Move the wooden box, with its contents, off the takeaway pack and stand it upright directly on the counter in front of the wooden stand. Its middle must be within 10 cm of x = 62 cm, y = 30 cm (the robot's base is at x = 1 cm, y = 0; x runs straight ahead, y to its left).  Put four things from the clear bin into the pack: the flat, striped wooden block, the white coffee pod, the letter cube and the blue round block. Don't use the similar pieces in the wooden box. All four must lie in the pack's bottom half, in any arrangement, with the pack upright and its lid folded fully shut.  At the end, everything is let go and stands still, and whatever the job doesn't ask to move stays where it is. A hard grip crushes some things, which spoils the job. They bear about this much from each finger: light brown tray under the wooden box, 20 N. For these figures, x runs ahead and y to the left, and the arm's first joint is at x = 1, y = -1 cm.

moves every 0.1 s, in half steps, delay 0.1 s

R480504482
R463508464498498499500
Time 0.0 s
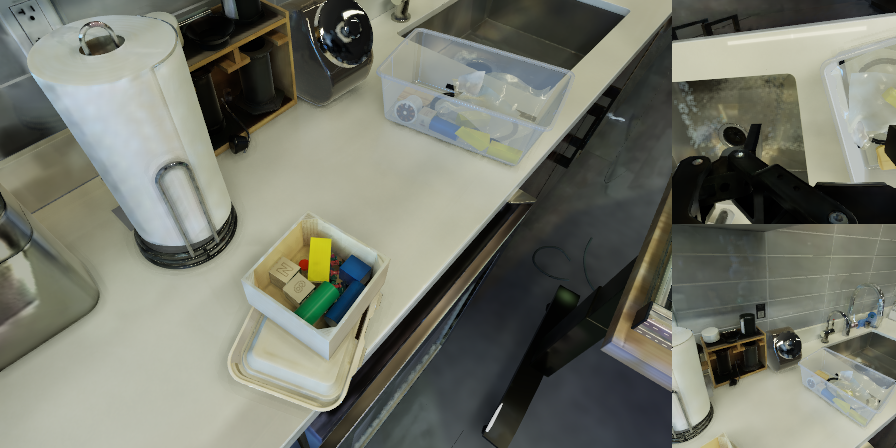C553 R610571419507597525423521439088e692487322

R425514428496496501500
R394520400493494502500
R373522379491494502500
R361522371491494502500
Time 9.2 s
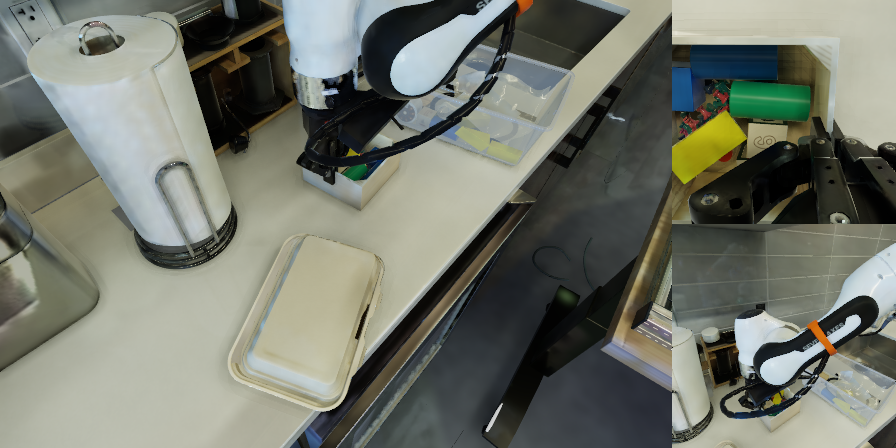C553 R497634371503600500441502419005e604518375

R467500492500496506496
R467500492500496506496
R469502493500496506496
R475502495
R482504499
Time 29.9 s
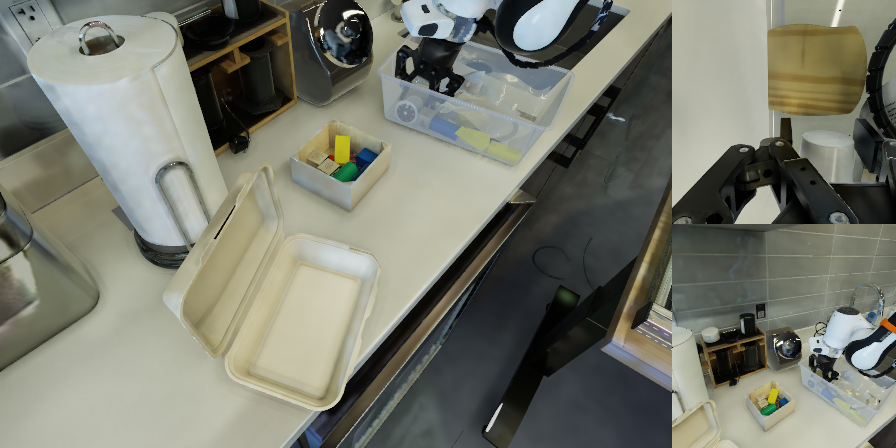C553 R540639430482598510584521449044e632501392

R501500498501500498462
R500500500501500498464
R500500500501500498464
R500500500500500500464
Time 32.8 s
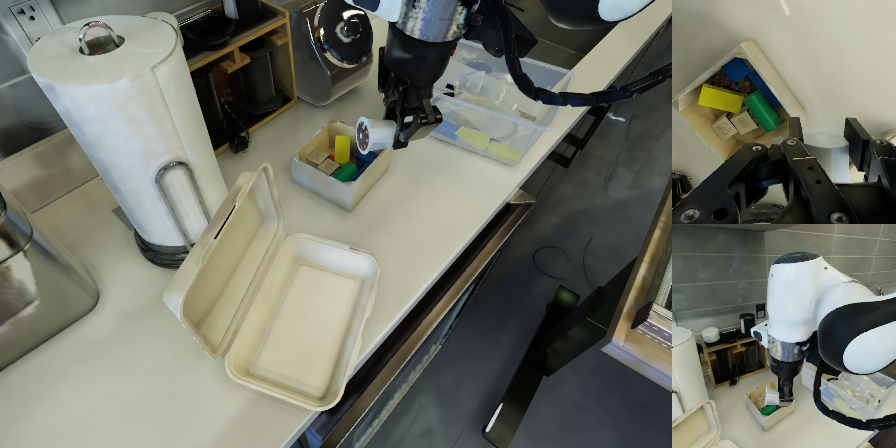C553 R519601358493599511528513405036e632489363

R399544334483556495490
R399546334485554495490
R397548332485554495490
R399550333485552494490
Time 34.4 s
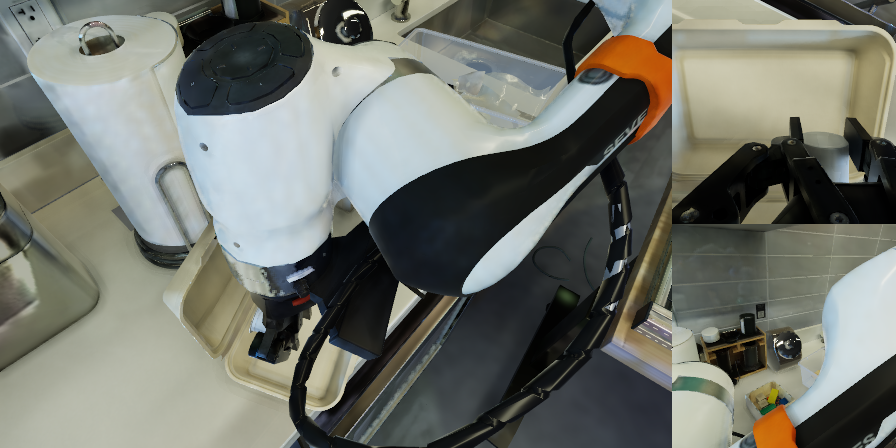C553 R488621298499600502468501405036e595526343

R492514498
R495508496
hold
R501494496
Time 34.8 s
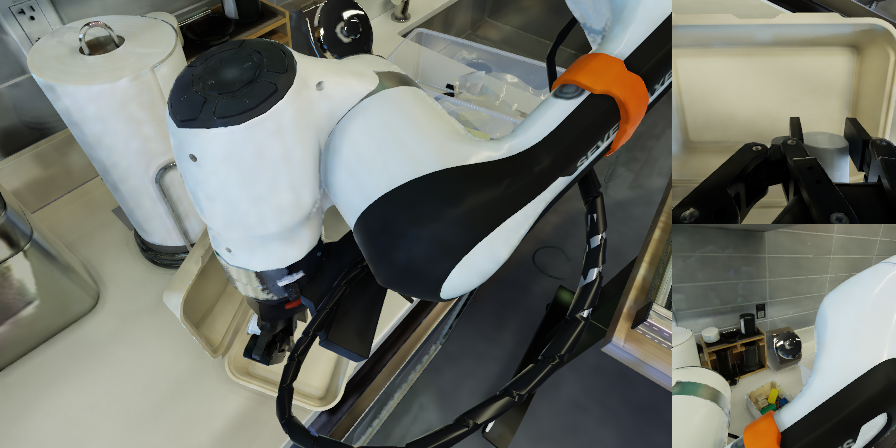C553 R487624298500600501467501406036e594529343

R503492497
R504494499
R506496500
R506498500
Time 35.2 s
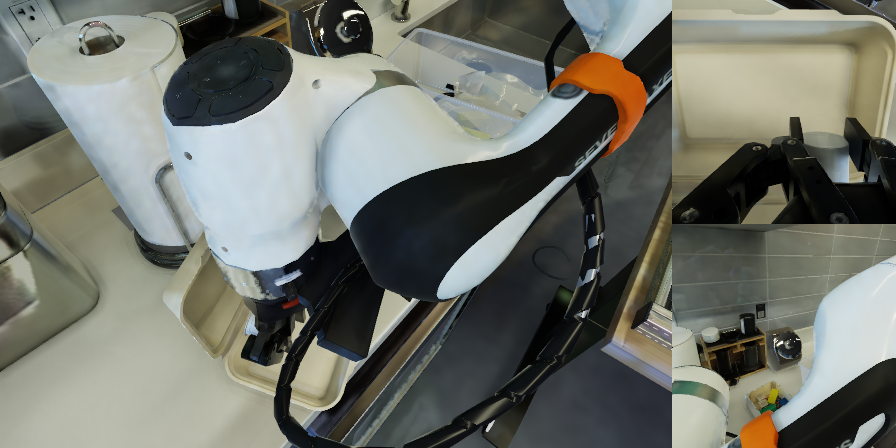C553 R486623298500600501468501405036e594529343

R506498500
R506498500
R506498502
R506498502
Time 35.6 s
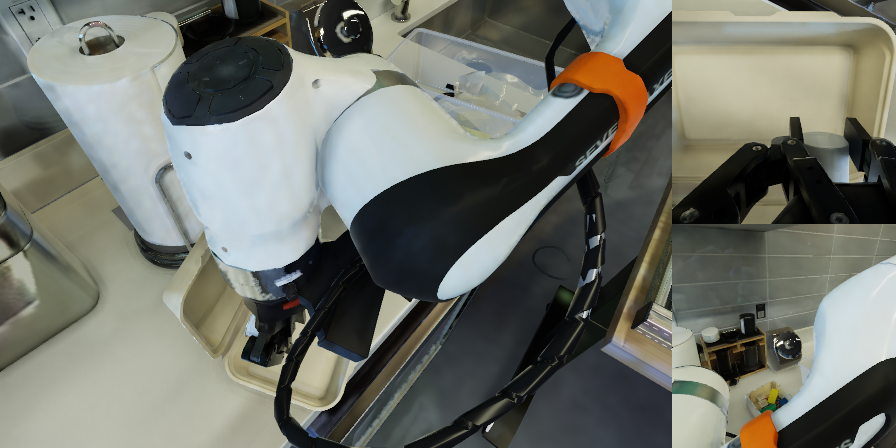C553 R487623297500600500468500405036e594529343

R505498504
R505498504
R505498504
R505498504
R504500501
hold
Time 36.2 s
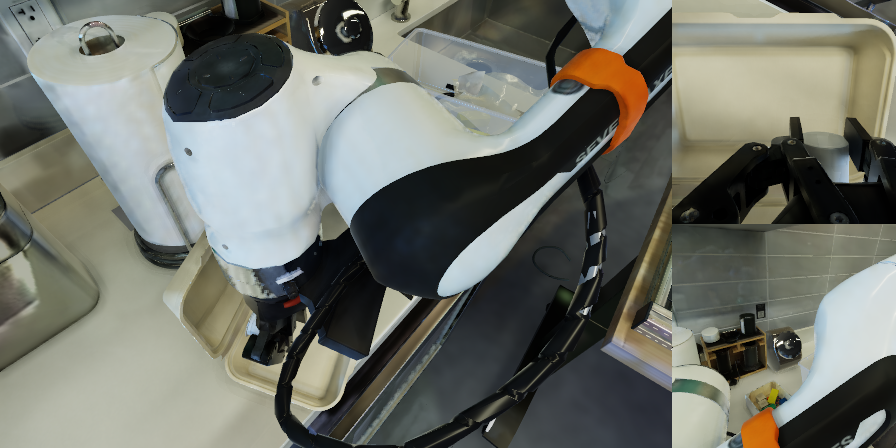C553 R487623298501600500468500405036e594529343

hold
hold
hold
hold
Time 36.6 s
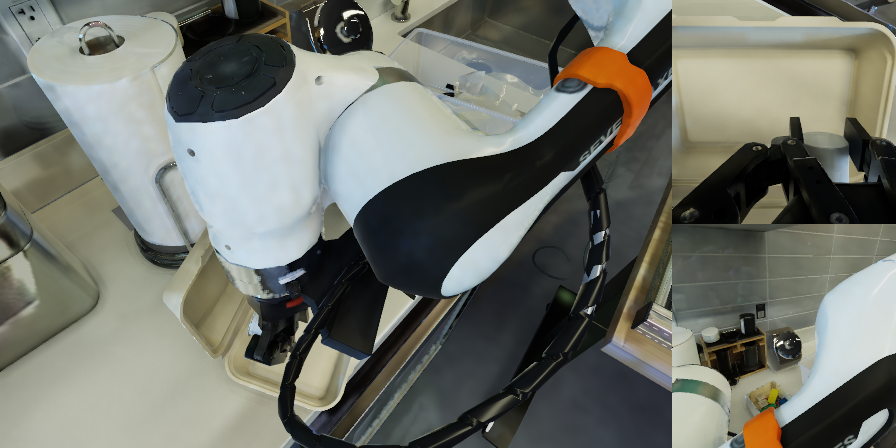C553 R487623298501600500469500405036e594529343

hold
R494518500
R490538499
R485560500
R479578500
R475582501
R471578500
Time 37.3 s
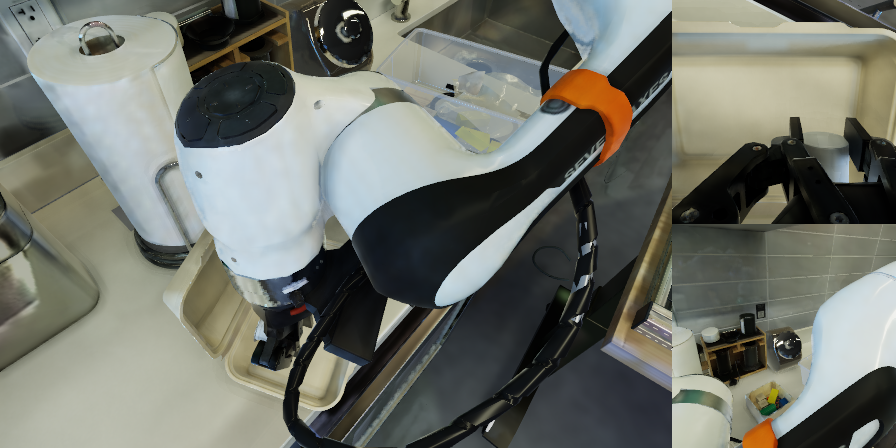C553 R489629298503600500468501405036e593531343

R467564499502498507490
R465552498502498507490
R466536496504498507490
R468524497504498507490
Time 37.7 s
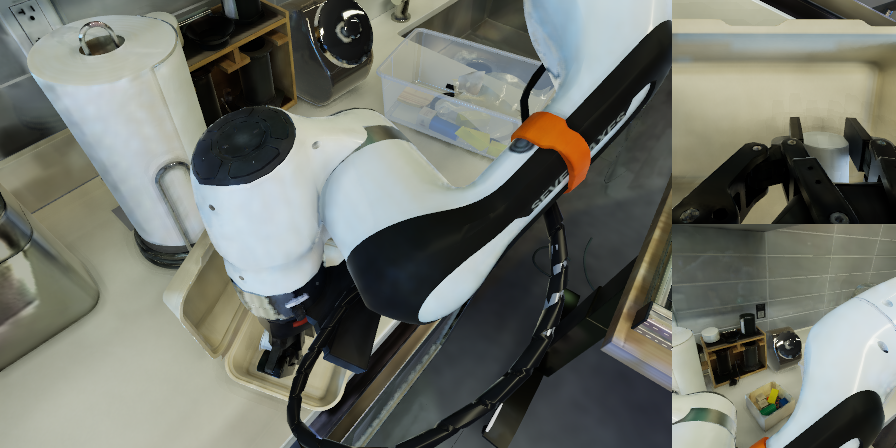C553 R489637298504600498468500405036e592535344

R468516497504498507514
R470514497504498507513
R471514500504500507513
R471514498504500507507
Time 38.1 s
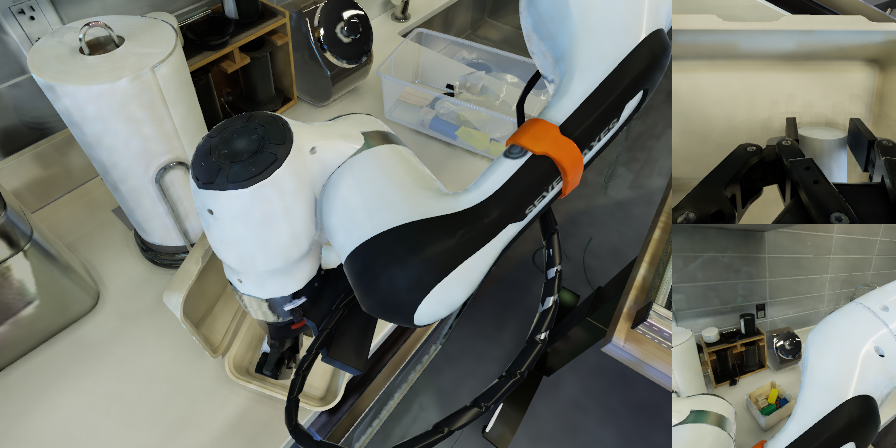C553 R488638298503600498468499405046e591536343

R473514498504500507500
R477508500504500507500
R483502501
R491496503
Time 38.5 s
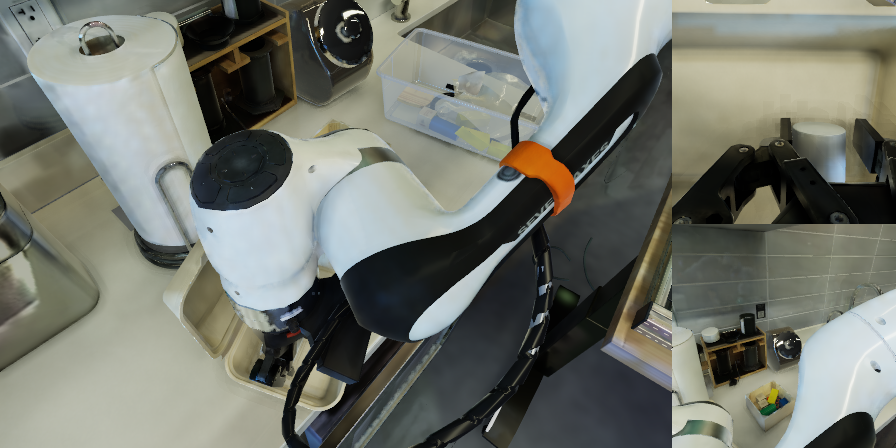C553 R486641297501600500469500405049e591539341

R496494505
R501494504
R503498503
R510474501
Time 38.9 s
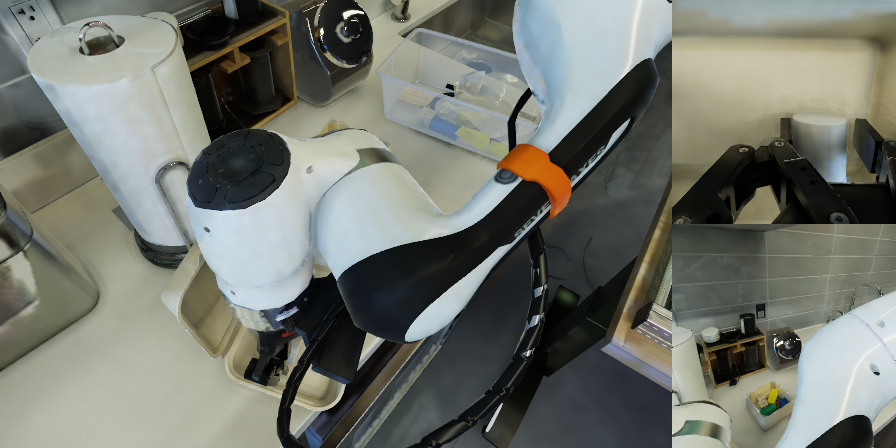C553 R484640297499600500469500405049e591539341

R516448503
R528406504
R540370506
R566362536500502494529
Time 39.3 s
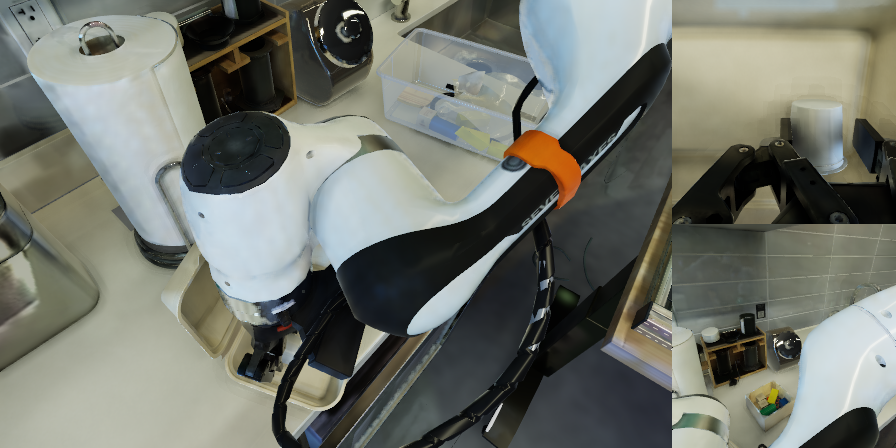C553 R482634297497600500469499405049e592536342

R590366568498504491529
R607406617499508489527
R621442655500508487518
R626472675499508489508
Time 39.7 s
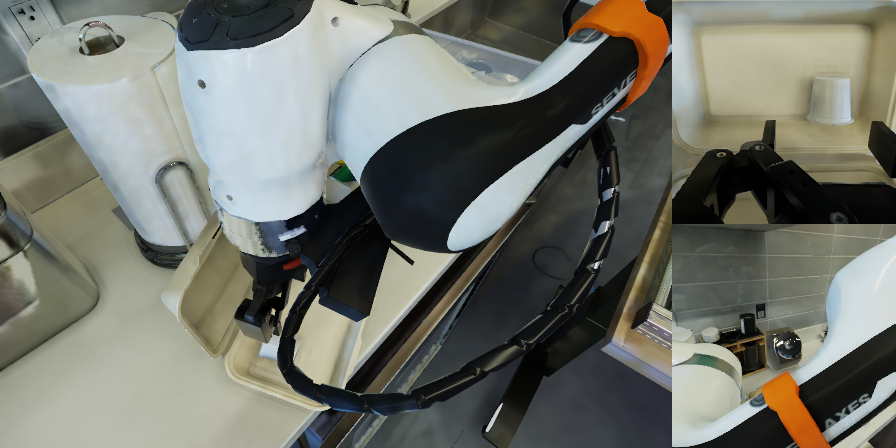C553 R486616307496600501467500406074e598521348

R626486675498506491500
R625488669496506493500
R625484662497504495500
R622480657497504495500
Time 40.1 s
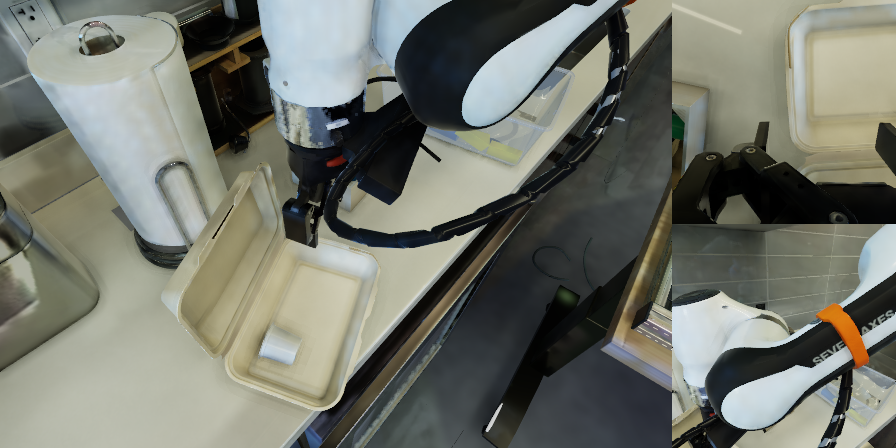C553 R497614336499600503461502408078e607508360

R619480656497504497500
R617480656497506497500
R612480656497506497500
R610482658499506498500
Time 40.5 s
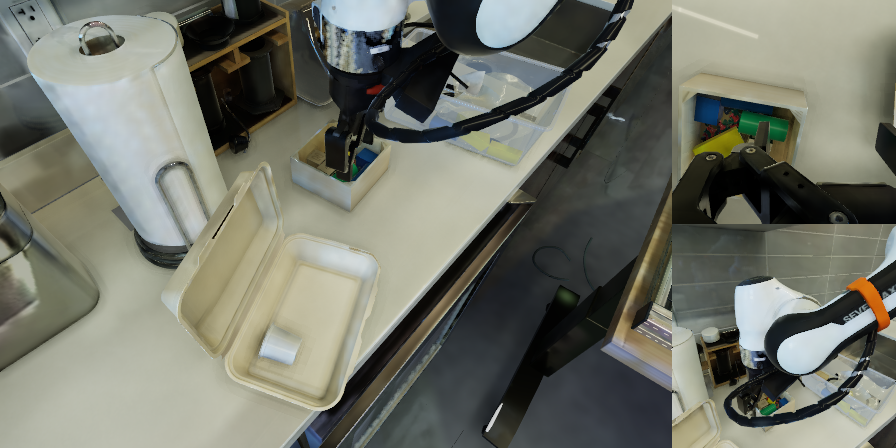C553 R508612362500600503457503410078e618499367

R606482655499504498500
R603482652498504499500
R599484650496506499500
R597484650496506499500
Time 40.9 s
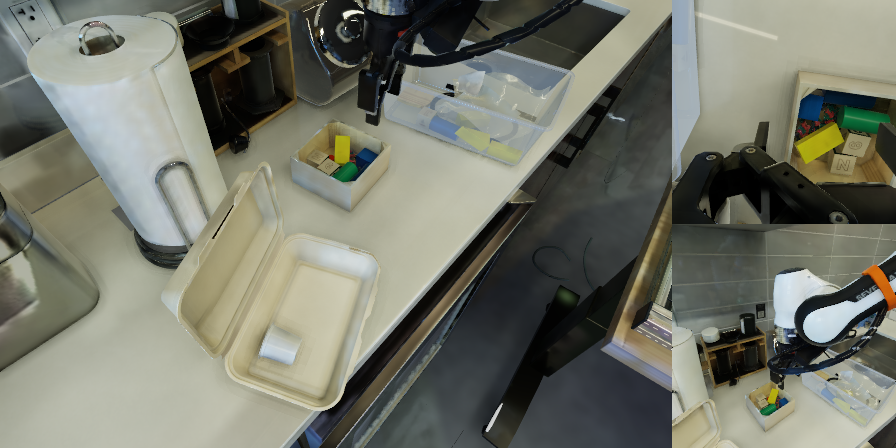C553 R520609389501600504454504412078e627494372

R594484649496506499500
R590486646496504501500
R589486643496504501500
R583498635496504501500
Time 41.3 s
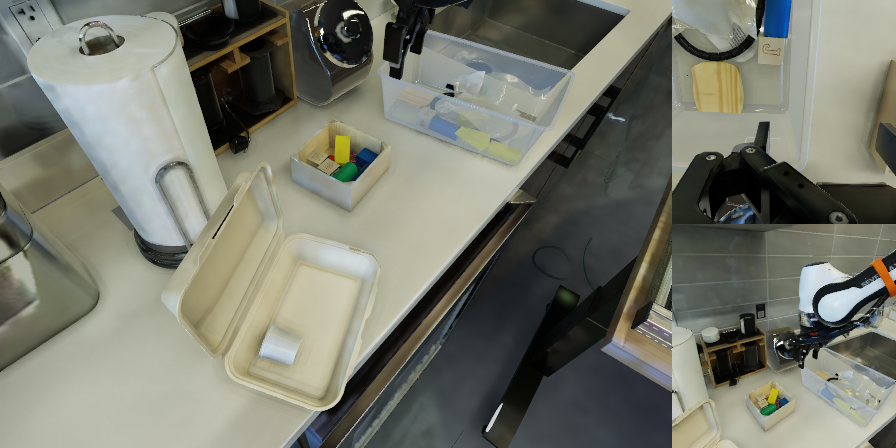C553 R531607416502600505449505414078e632492376

R575510627
R556526592
R536538563493500502500
R515536525493498502500
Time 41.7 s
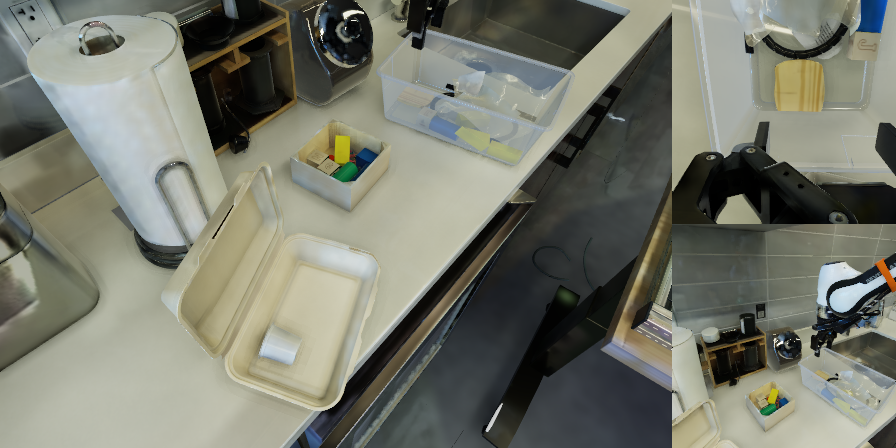C553 R543608438503600506447507415078e636492380

R502526501493498502500
R495514488493496502500
R495506488495496503500
R495502488495496503500
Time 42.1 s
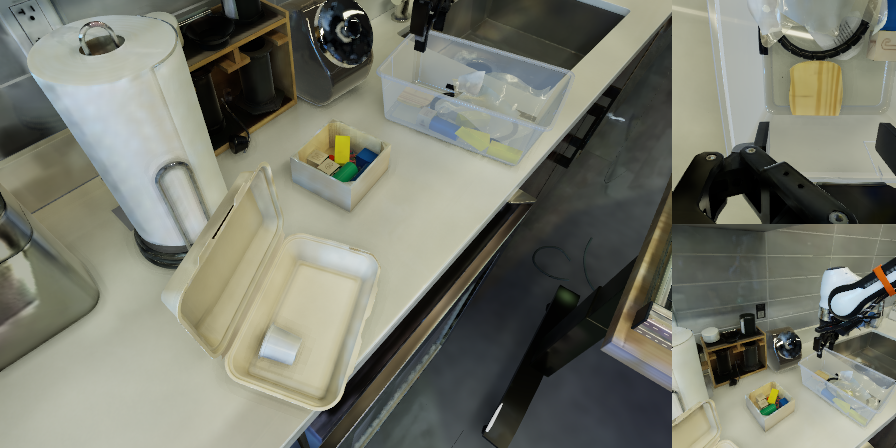C553 R544612441503600505447506416078e635494383

R498502487495498503500
R498502487
R499502489
R500502492
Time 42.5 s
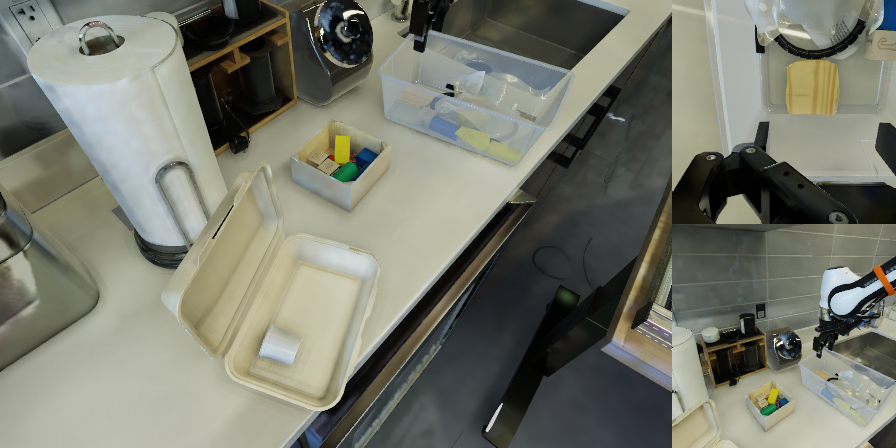C553 R544611440502600504447504415078e635494383

R502502494
R503502497
R504502499
R506502500
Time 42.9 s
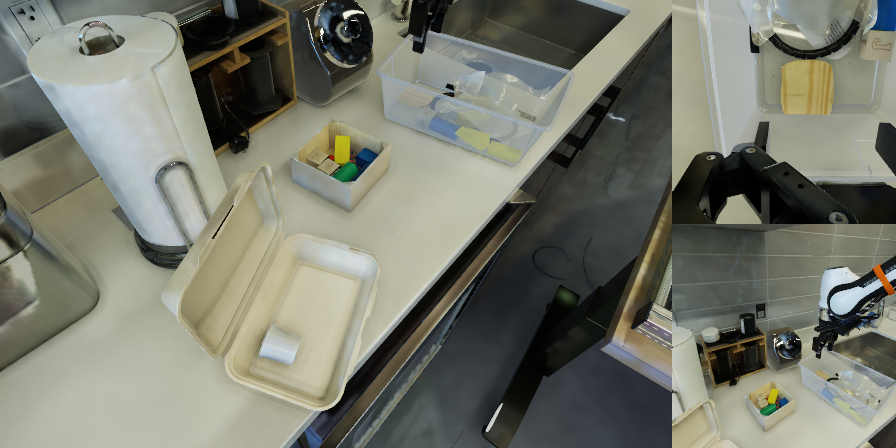C553 R543612439501600503447504415078e635494383

R504502499
hold
hold
hold
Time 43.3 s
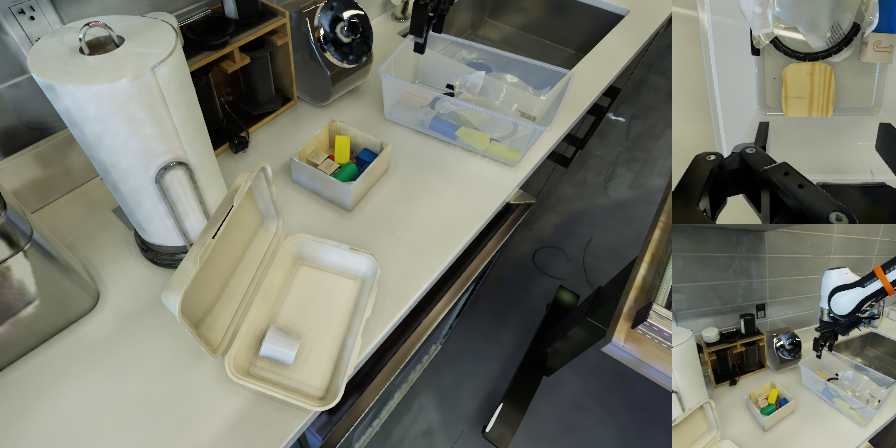C553 R544612439501600503447503415078e635494383

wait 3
R501522502
R503544503
R503578505
R502602509
R502614513
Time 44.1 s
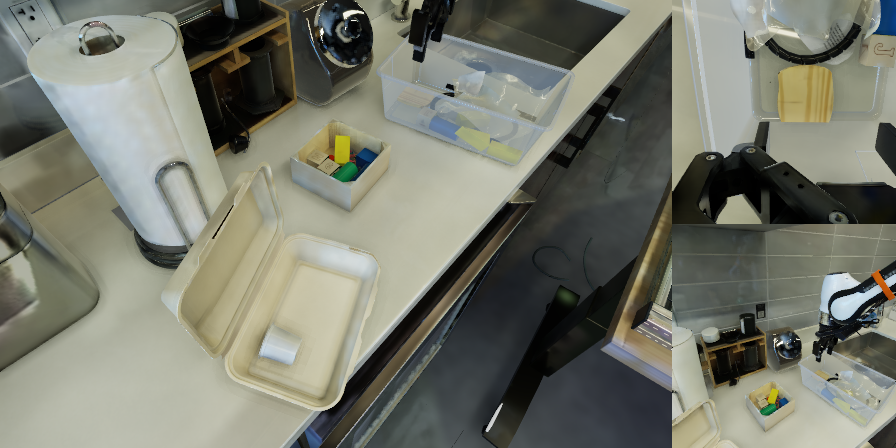C553 R544617438500600502447502415078e634495385

R503616520
R501602519506500495500
R497586516506502495500
R494566513506502495500
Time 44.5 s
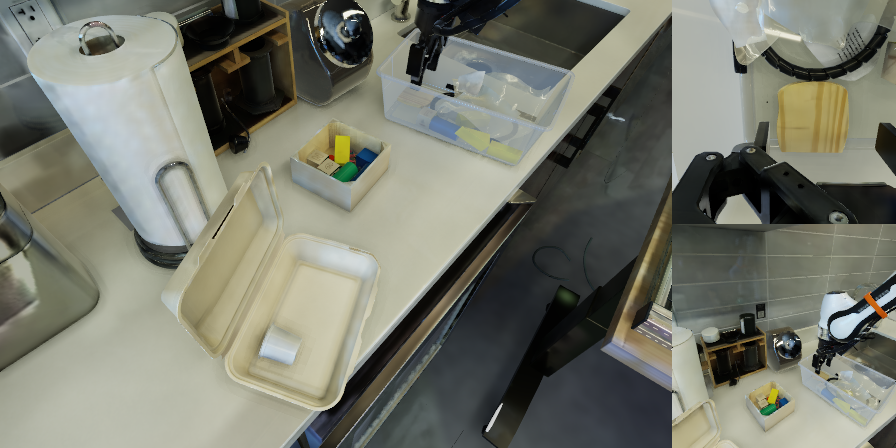C553 R545633438500600500448500414078e630501390

R492554512507502496500
R490544512507502496500
R489538509507502496500
R491528510507502496500
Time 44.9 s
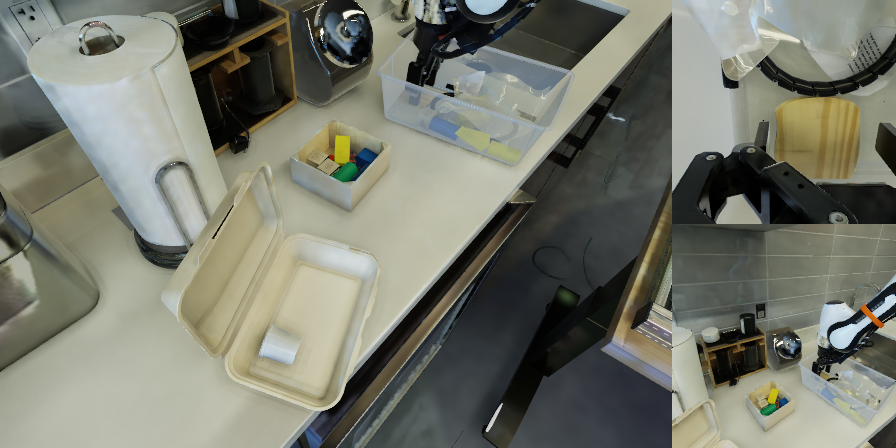C553 R545641438500600500449500414078e628504393

R490518514507504496500
R491510516508504494500
R492506519508504494500
R493506517508502494500
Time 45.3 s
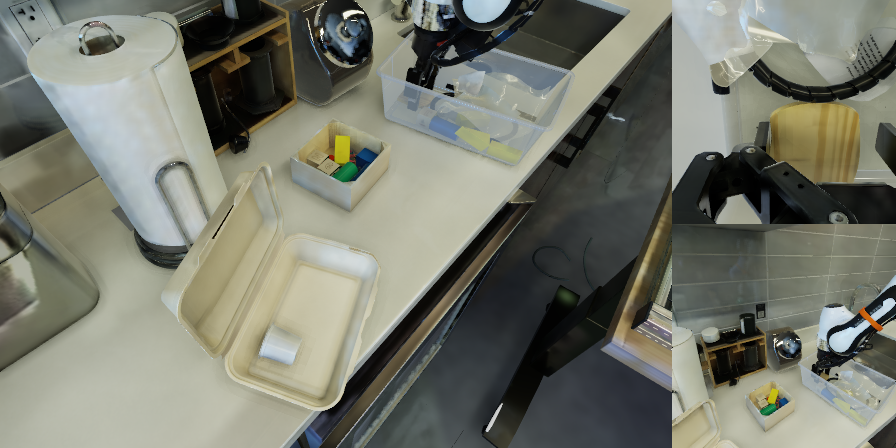C553 R545643437500600499448499414078e627506393

R493506517508502494500
R495506511506502495500
R496506507
R501504504
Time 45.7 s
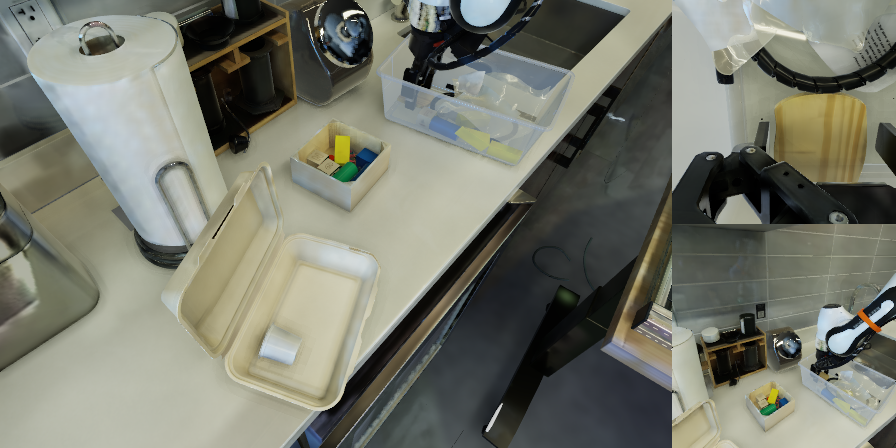C553 R544644439501600503448503415078e625506393

R503500503
R506500502
R506500500
R505500497
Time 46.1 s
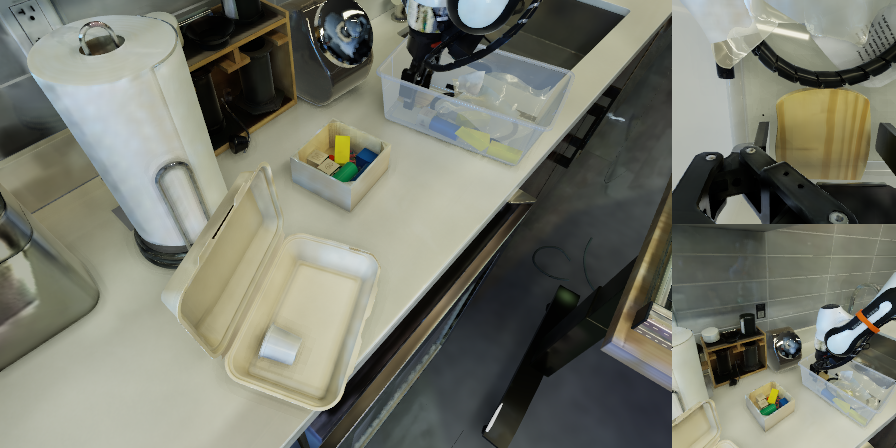C553 R543644439501600503447503415078e625507393

R505500497
R505500497
R503500497
R503500497
R503500497
R503500497
R503500497
R503500497
R503500497
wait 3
R503500497500500500460
